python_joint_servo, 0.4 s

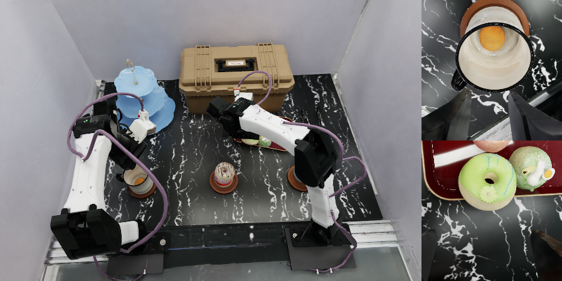R joints 45 118 101 -64 38 52, 354 -79 117, 51 -36 -78, -28 -93 24, 79. L joints 7 75 72 -76 14 50, 225 312 185, 23 -21 -95, -70 -71 -1, 32. Camera -163 50 934, 52 0 -86, -4 -100 -2
right.servo_j([0.781, 2.062, 1.764, -1.118, 0.655, 0.910])
right.gripper.move(0.079)
left.servo_j([0.114, 1.302, 1.257, -1.325, 0.248, 0.865])
left.gripper.move(0.032)

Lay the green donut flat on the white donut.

right.servo_j([0.735, 2.148, 1.814, -1.187, 0.769, 1.187])
left.gripper.move(0.031)
